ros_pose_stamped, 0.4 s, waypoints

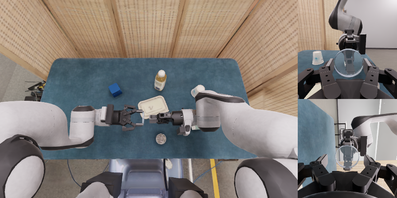R 402 -10 166, -11 99 -3, 3 3 100, 74. L 405 44 168, 6 -100 -2, -100 -6 2, 56. Camera 254 -7 852, 35 2 -94, 8 -100 0
right_pose: {position: {x: 0.4025, y: -0.0096, z: 0.1661}, orientation: {x: 0.028, y: -0.717, z: -0.694, w: 0.051}}
right_gripper: {position: 0.0740}
left_pose: {position: {x: 0.4051, y: 0.0439, z: 0.1679}, orientation: {x: 0.525, y: -0.483, z: 0.507, w: 0.484}}
left_gripper: {position: 0.0559}

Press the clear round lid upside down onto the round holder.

right_pose: {position: {x: 0.4132, y: -0.0136, z: 0.1680}, orientation: {x: 0.026, y: -0.706, z: -0.707, w: 0.028}}
left_pose: {position: {x: 0.4110, y: 0.0442, z: 0.1670}, orientation: {x: 0.519, y: -0.480, z: 0.521, w: 0.479}}
left_gripper: {position: 0.0158}
